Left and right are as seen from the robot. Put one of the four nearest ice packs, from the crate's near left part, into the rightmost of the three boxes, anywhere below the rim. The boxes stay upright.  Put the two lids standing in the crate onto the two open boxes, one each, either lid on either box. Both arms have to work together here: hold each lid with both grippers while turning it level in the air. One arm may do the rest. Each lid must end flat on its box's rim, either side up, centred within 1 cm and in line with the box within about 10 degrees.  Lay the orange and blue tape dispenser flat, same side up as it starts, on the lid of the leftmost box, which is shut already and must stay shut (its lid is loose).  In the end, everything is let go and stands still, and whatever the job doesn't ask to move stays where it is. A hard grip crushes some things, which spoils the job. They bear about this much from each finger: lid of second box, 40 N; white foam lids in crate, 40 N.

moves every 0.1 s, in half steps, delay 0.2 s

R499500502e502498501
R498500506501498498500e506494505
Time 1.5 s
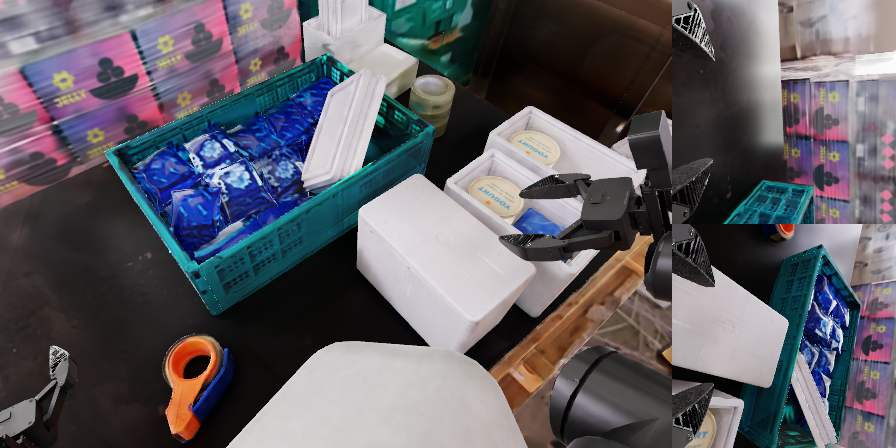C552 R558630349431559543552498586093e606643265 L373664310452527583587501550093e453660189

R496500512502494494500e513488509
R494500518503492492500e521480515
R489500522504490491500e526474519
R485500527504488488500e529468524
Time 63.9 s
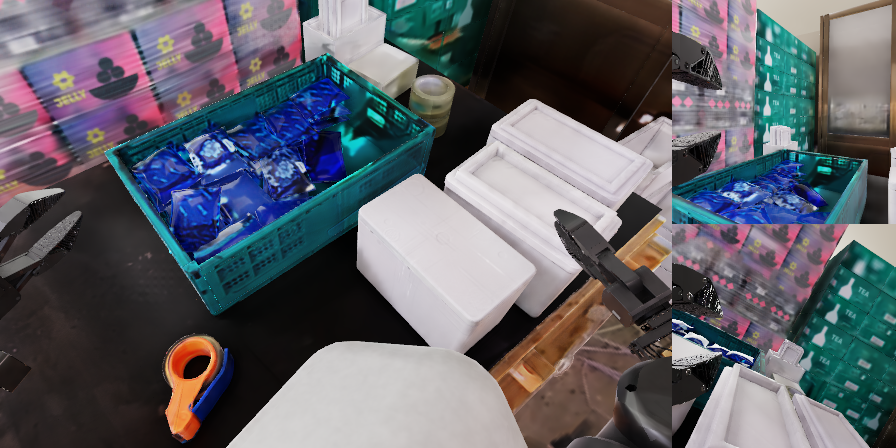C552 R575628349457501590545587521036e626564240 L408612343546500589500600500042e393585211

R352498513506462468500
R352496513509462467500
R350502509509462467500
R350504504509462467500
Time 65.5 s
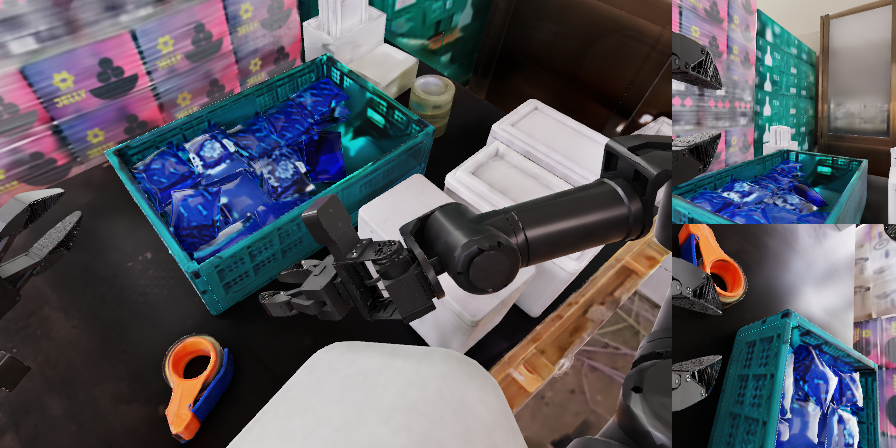C552 R466658331430565531550514585043e595596325 L408612343546500589500600500042e393585211

R417574464505484479500
R435576484502490487500
R460572503500496493500
R470564503
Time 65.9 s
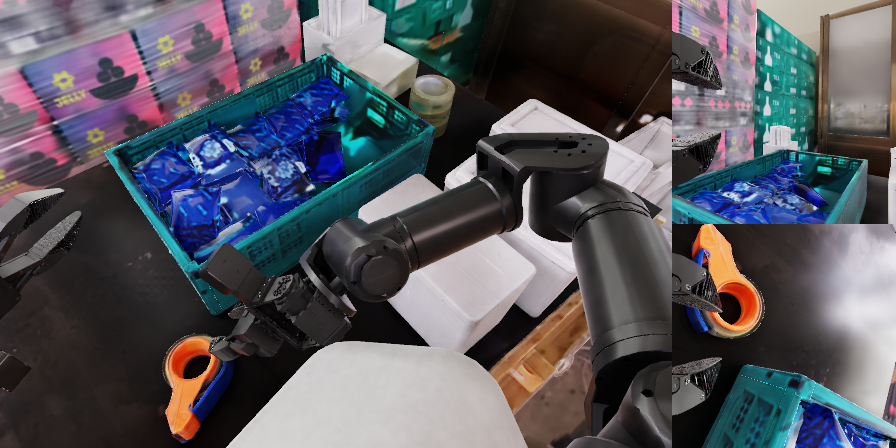C552 R447672322439575525539501592047e565602334 L408612343546500589500600500042e393585211

R488538506
R498516499
hold
hold
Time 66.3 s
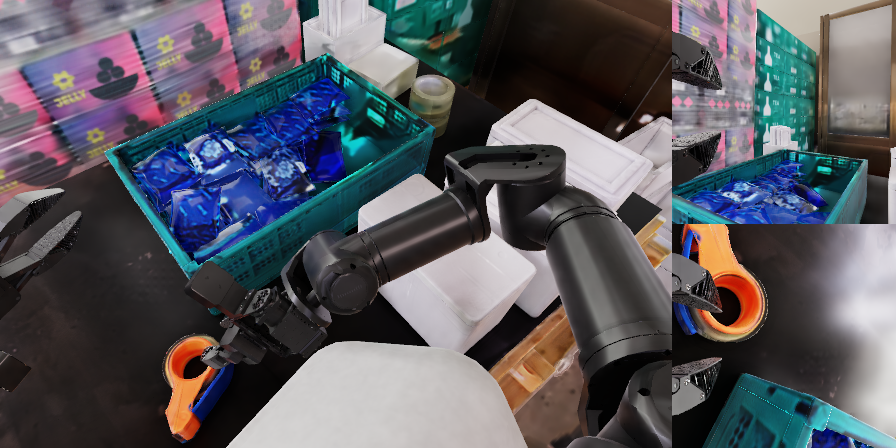C552 R442682322441577524538500593047e557606334 L408612343546500589500600500042e393585211

R484516505
R467532511500498500500
R469538512
R476534509
R480532507
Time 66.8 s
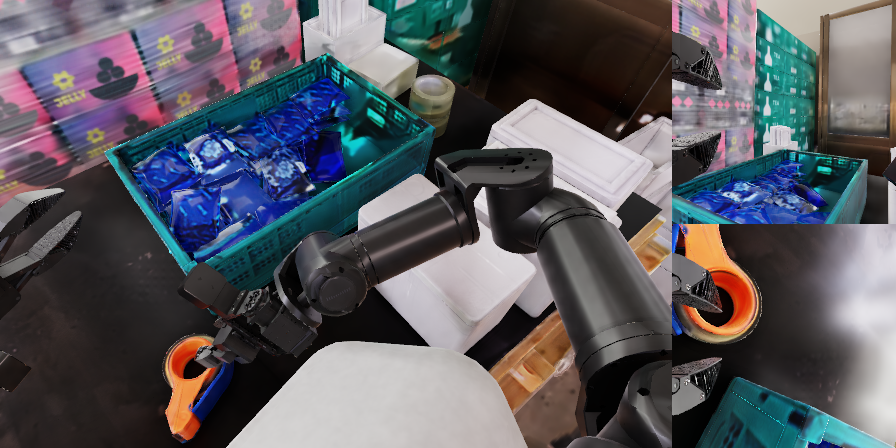C552 R438685324440576524537500593047e554607333 L408612343546500589500600500042e393585211

R481530506
R482530507
R482528507
R491518506500500500460
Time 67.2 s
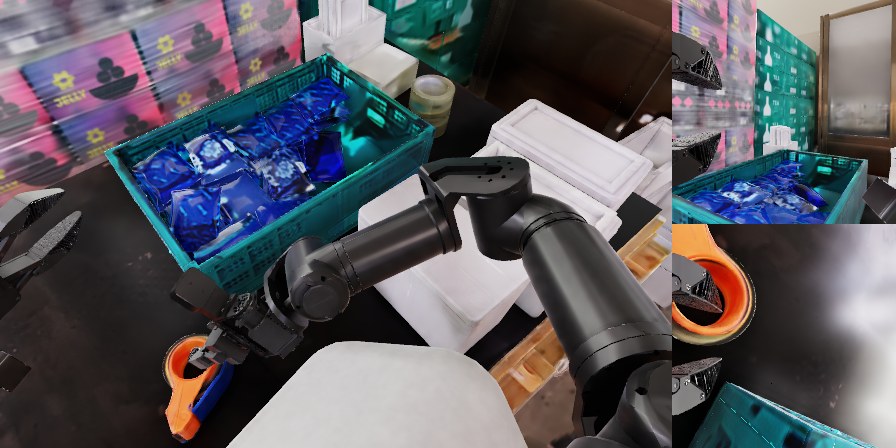C552 R433691325440577524537500593047e549610332 L408612343546500589500600500042e393585211

R499508502500500500460
R502502501500500500462
R505498504501500498476
R505500504501500498476
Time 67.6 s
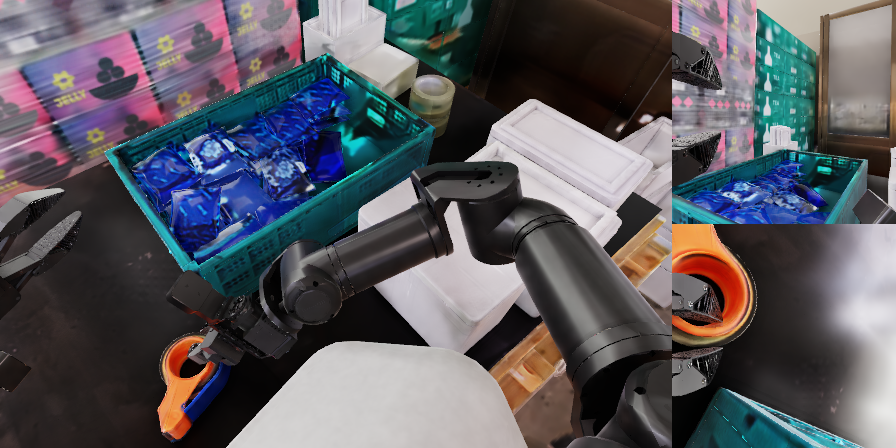C552 R431693326440576523537500593025e547611332 L408612343546500589500600500042e393585211

R505500504501500498477
R503500502
R503500502
R503500502
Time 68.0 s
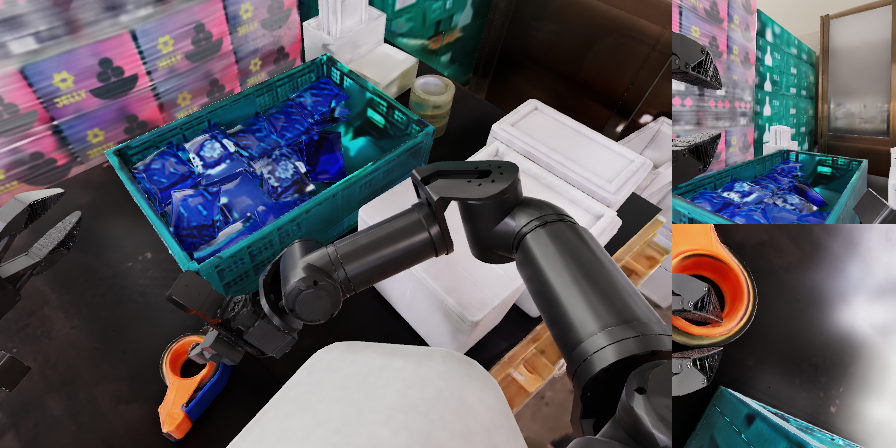C552 R432693326440577523536500593025e547610332 L408612343546500589500600500042e393585211

R503500502
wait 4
R503472502
R505444504
R498400503
R494370505499500504478
R491354506500500507479
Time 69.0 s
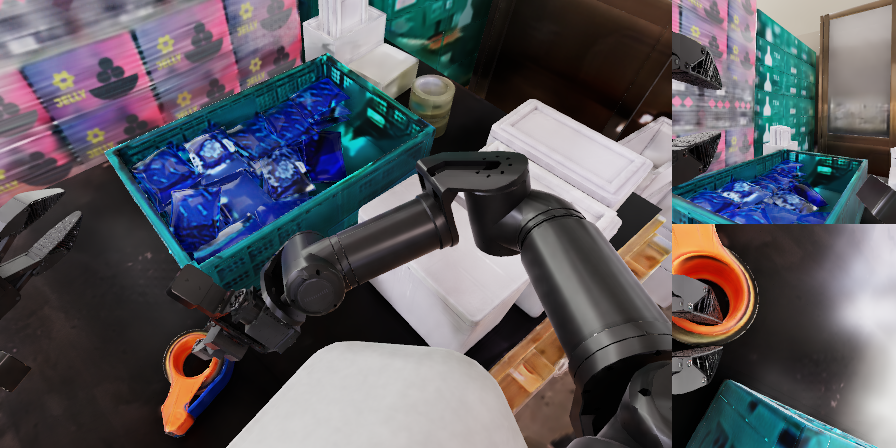C552 R435688326442578524537499593023e549606333 L408612343546500589500600500042e393585211

R494354508501500506479
R498356506
R498354509504498505490
R517362517502498507490
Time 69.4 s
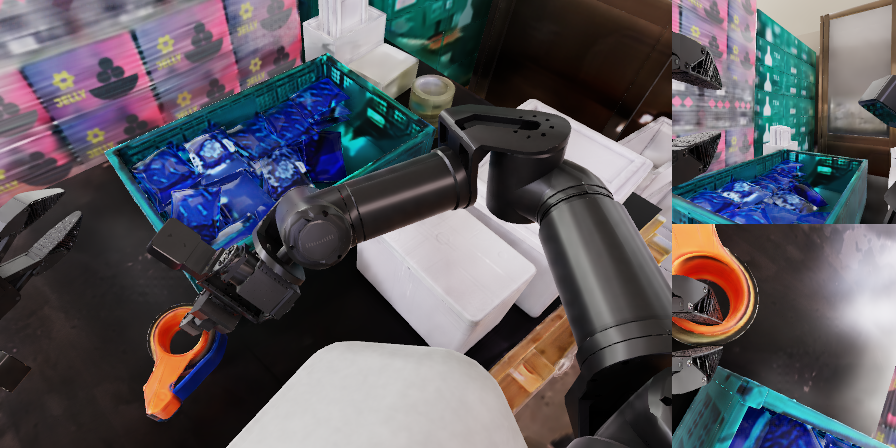C552 R436663327442579523537500593023e552593336 L408612343546500589500600500042e393585211

R537370524
R568402540
R587426547502498504490
R607464554
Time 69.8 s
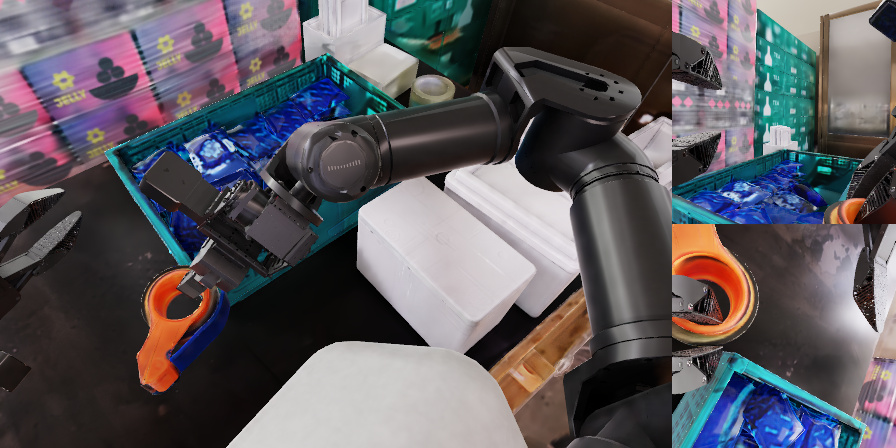C552 R443639331441578523536500593023e561581336 L408612343546500589500600500042e393585211

R605480552500498503490e613510471
R609494555e612516463
R607496554499498504490
R610498553
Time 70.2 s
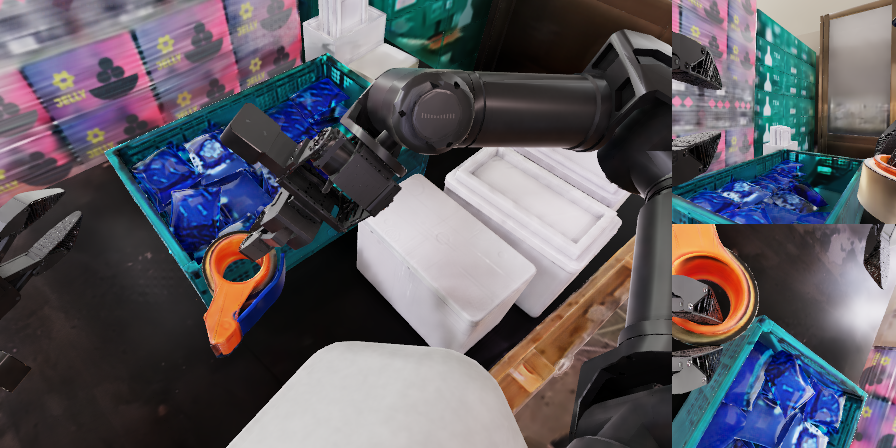C552 R465633341441578522534499594023e583578332 L408612343546500589500600500042e393585211

R610496556
R611496554500500503490
R611496554
R610496556502498501490
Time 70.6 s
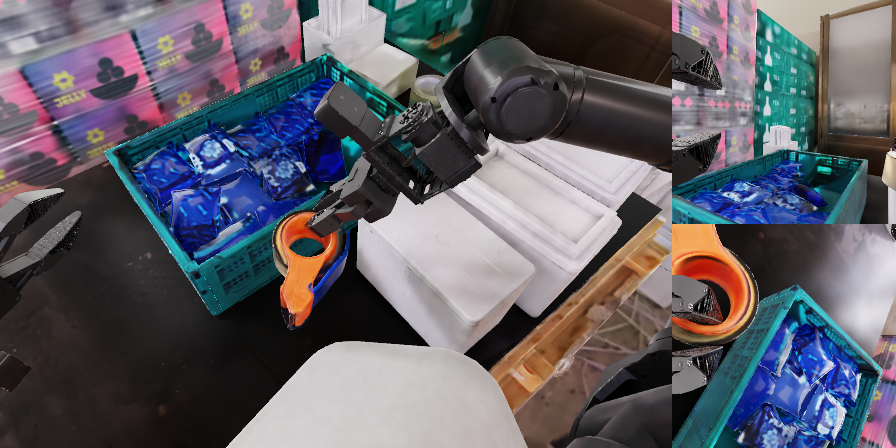C552 R489635352440577521533500594022e603581321 L408612343546500589500600500042e393585211

R609496555
R610496556
R612496557500500503490
R610500553
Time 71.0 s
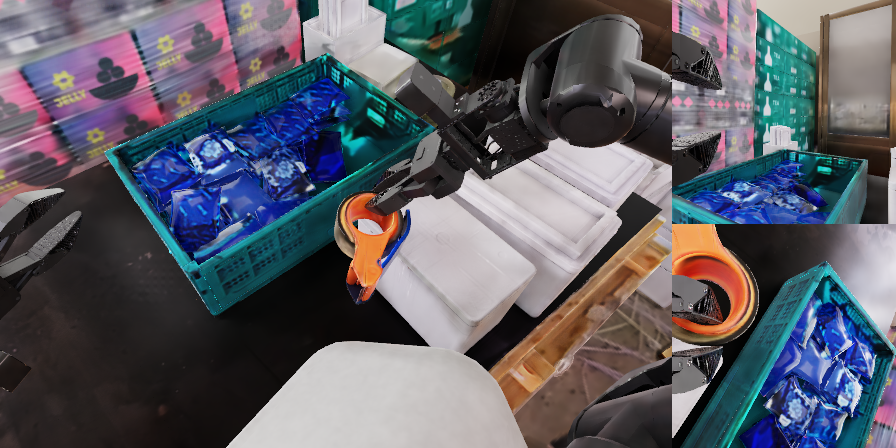C552 R512636363440578520531500595022e616583308 L408612343546500589500600500042e393585211

R608504549
R574518534500500500490
R543532522
R515524503
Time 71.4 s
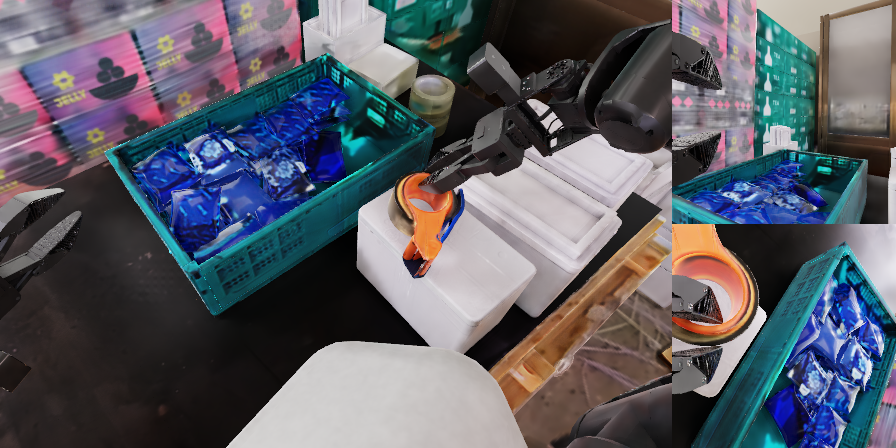C552 R534636374439577520531500595022e623584298 L408612343546500589500600500042e393585211

R506508502
R496496499
R496496499
R496496499
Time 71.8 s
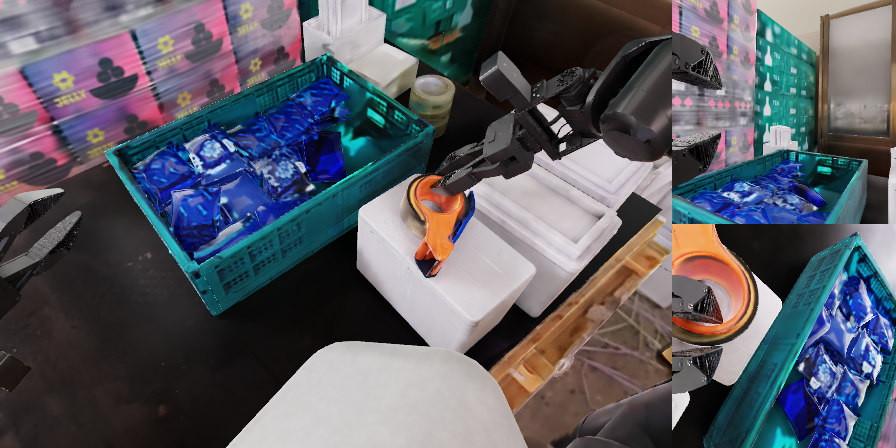C552 R538640375440577520531500595022e624585296 L408612343546500589500600500042e393585211

R496496499
R497496500
R497496500
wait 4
R508504496
R516508492
R518512493
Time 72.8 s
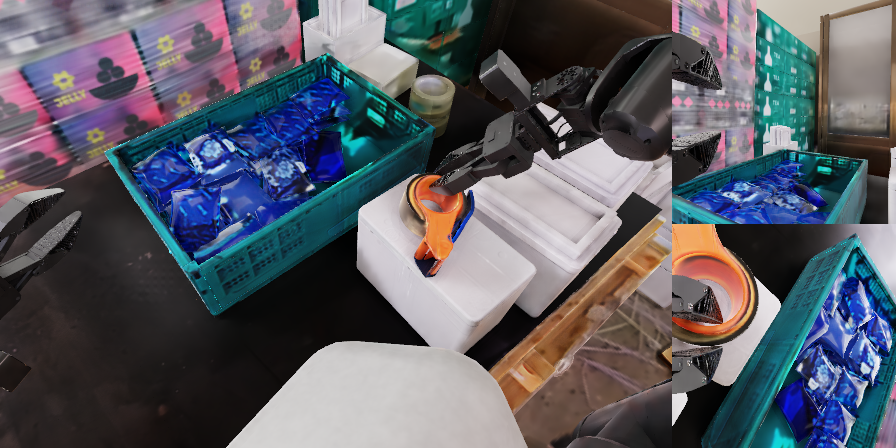C552 R538640375439577519530500595022e624585296 L408612343546500589500600500042e393585211

R512514494
R506516495
R506520495
R505522494
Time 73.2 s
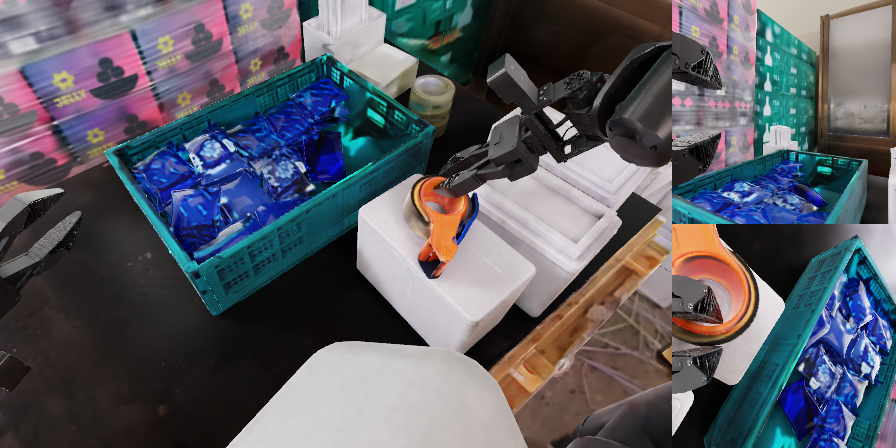C552 R540640375439576520530499595022e625585294 L408612343546500589500600500042e393585211

R505524494
R505524494497500498525
R505522494497500498525
R506518492497500498522
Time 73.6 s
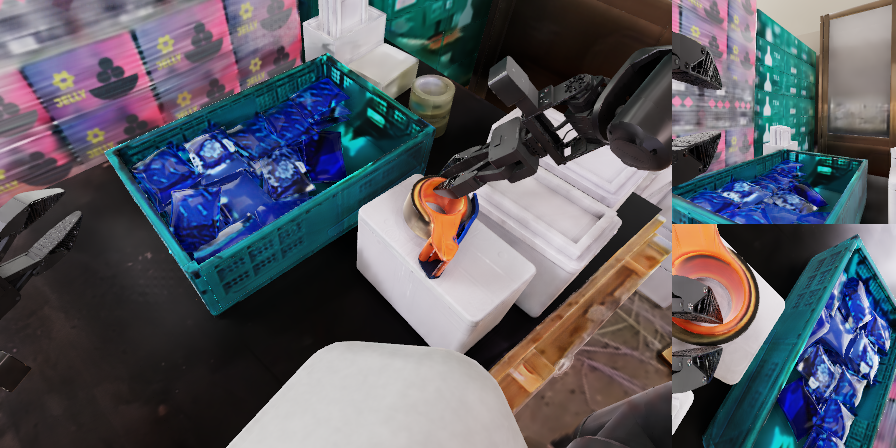C552 R539641375438576521530499595023e626585293 L408612343546500589500600500042e393585211

R504508498498500499509
R504506498
R506506499
R503506500
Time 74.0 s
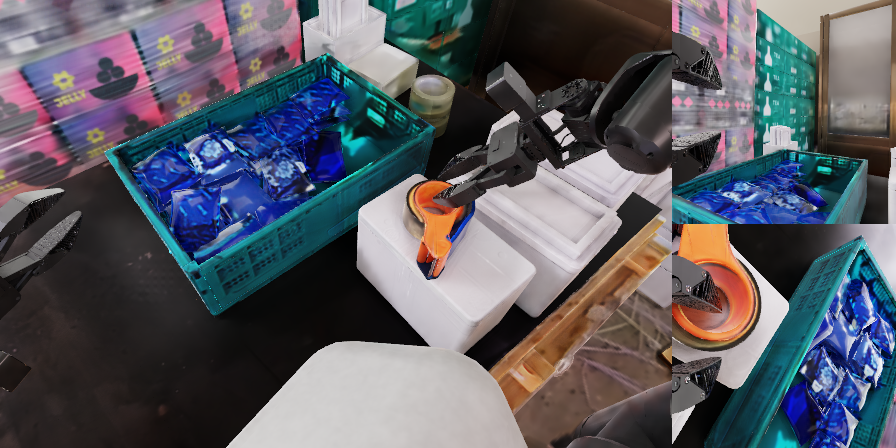C552 R540643374438576519530500595045e626585293 L408612343546500589500600500042e393585211

R501504498
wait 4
R512480497
R523456492
R529434494
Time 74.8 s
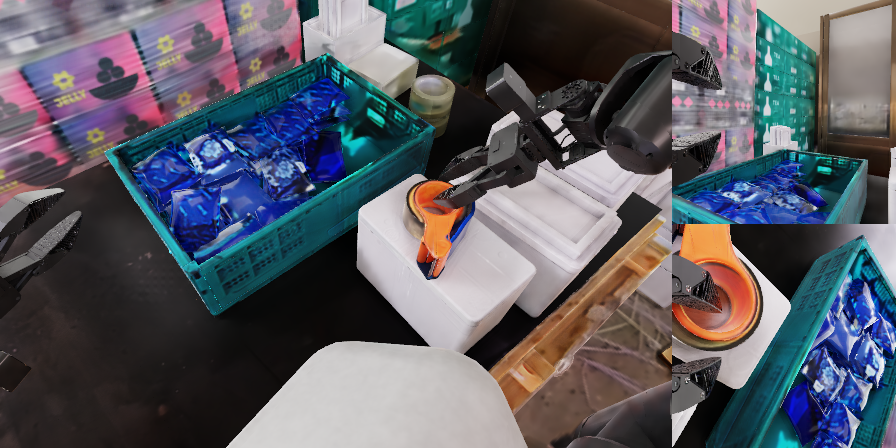C552 R540643374439577519530500595045e626585293 L408612343546500589500600500042e393585211

R525424496
R528422496
R528422496
R525428496
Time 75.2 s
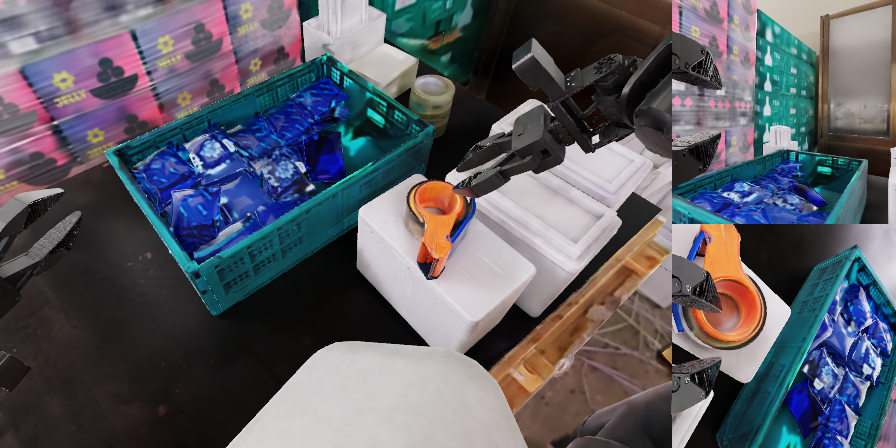C552 R547633371439577518530502595045e627584290 L408612343546500589500600500042e393585211

R522436497
R513462499
R505484504
R500496503
